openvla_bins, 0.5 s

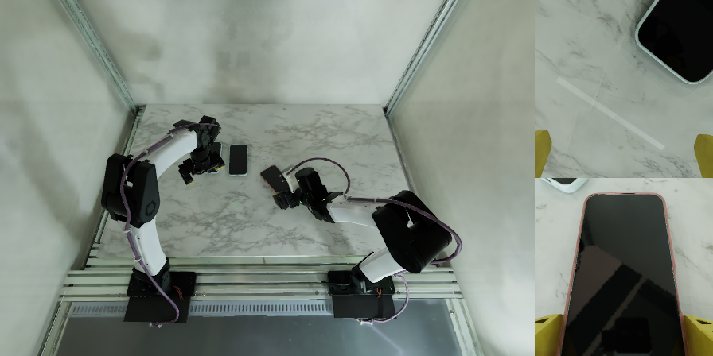R 69 43 906, -45 -15 88, 80 -51 32, 75. L -227 -13 903, -13 45 88, 81 -46 36, 91. Camera 851, 1 -50 -87

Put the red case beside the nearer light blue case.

117 110 138 129 146 161 165 130 126 128 129 129 127 247
